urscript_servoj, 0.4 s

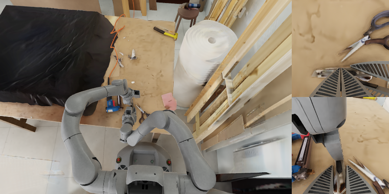R joints 43 22 -142 -100 156 55 -62, 497 122 20, 74 0 -67, 0 -100 0, 29. L joints -46 34 120 -90 -49 43 -41, 536 122 25, 3 -14 -99, -100 -9 -2, 0. Camera 44 10 1276, 41 0 -91, 5 -100 2
servoj([0.7456, 0.3882, -2.4748, -1.7398, 2.7187, 0.9656, -1.0867]) # right
rq_move(194) # right
servoj([-0.8110, 0.6019, 2.0910, -1.5646, -0.8495, 0.7489, -0.7122]) # left
rq_move(255) # left

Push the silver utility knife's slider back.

rq_move(204) # right
servoj([-0.7999, 0.6209, 2.0709, -1.5934, -0.8397, 0.7772, -0.7200]) # left
